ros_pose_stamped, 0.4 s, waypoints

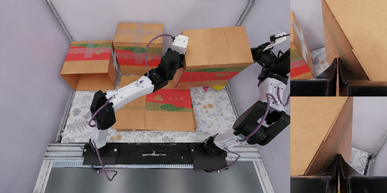R 427 -447 363, 91 42 1, 42 -91 2, 0. L 418 -132 356, 91 -42 -2, -42 -91 2, 0. Camera -113 29 855, 49 2 -87, 0 -100 -2
right_pose: {position: {x: 0.4268, y: -0.4474, z: 0.3630}, orientation: {x: -0.688, y: -0.156, z: -0.694, w: 0.146}}
right_gripper: {position: 0.0000}
left_pose: {position: {x: 0.4176, y: -0.1320, z: 0.3558}, orientation: {x: 0.698, y: -0.145, z: 0.683, w: 0.159}}
left_gripper: {position: 0.0000}

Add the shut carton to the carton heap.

right_pose: {position: {x: 0.4881, y: -0.4246, z: 0.3818}, orientation: {x: -0.623, y: -0.201, z: -0.739, w: 0.158}}
left_pose: {position: {x: 0.4724, y: -0.1516, z: 0.3785}, orientation: {x: 0.618, y: -0.183, z: 0.740, w: 0.190}}
